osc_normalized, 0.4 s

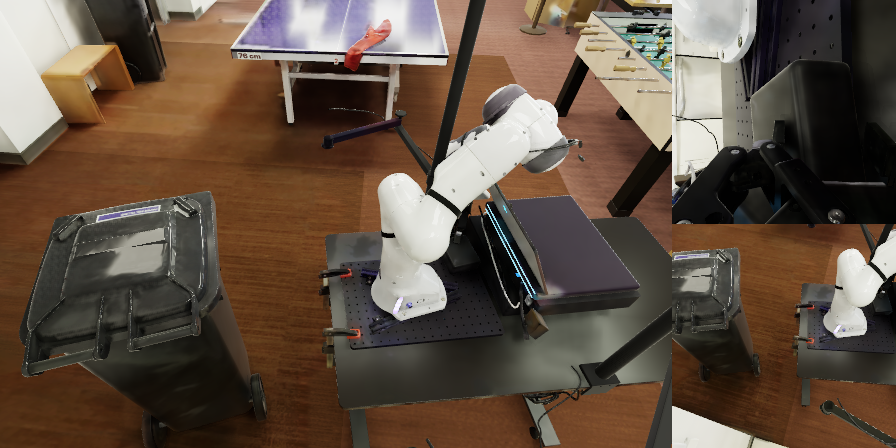R 179 -241 49, -81 33 -48, 49 -5 -87, 61. Camera -615 241 1030, 68 -7 -73, -10 -100 0

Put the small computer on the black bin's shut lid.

[0.011, -0.008, 0.062, 0.082, -0.050, 0.054, 0.45]
